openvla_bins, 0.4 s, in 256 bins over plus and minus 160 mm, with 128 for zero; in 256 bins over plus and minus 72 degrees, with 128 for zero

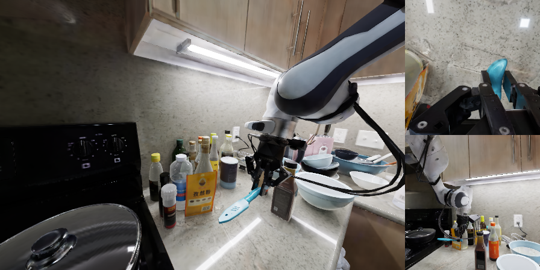R 174 168 395, -22 97 12, 57 23 -79, 22. Camera 393, 3 -98 -21

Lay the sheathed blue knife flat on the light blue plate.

160 122 109 128 130 129 0
